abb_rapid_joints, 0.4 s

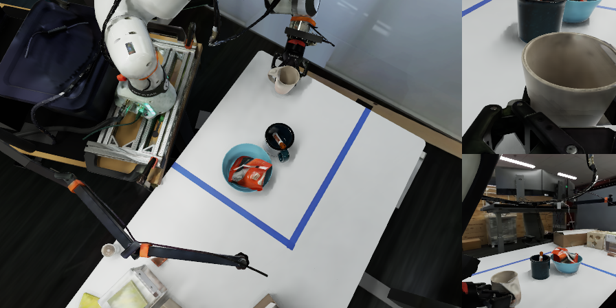R joints 37 56 6 -91 -44 87 -22, 448 181 61, -5 -91 -40, -100 4 5, 73. Camera 376 -425 997, -7 29 -96, 97 23 0
MoveAbsJ [37.4,56.0,6.1,-91.2,-43.8,86.7,-22.2], vmax, fine, tool0;
g_MoveTo 72.8;

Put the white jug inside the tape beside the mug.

MoveAbsJ [38.2,58.8,5.1,-87.9,-44.4,86.2,-20.2], vmax, fine, tool0;
g_MoveTo 33.1;
